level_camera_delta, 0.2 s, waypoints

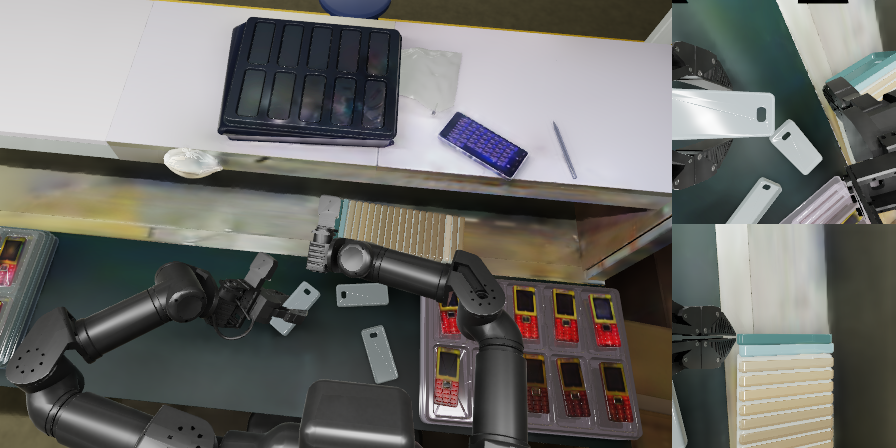R 12 1193 452, 6 94 34, 99 0 -15, 3. L -82 1175 294, 48 86 16, 72 -28 -64, 60. Camera 1245, 2 91 41, 100 -2 0

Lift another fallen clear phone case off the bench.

R501500501500500500501 L482494539496488494485
